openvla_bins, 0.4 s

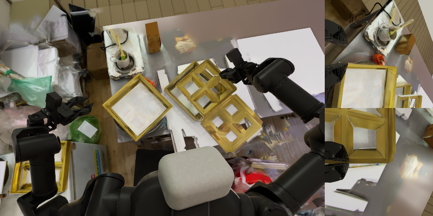R 326 -191 1015, -23 -21 95, 77 -64 5, 2. L -350 -29 878, 46 -39 80, 78 61 -15, 35. Camera 1102, 0 -23 -97

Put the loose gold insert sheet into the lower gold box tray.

96 118 130 130 126 116 0 128 128 128 128 128 128 96
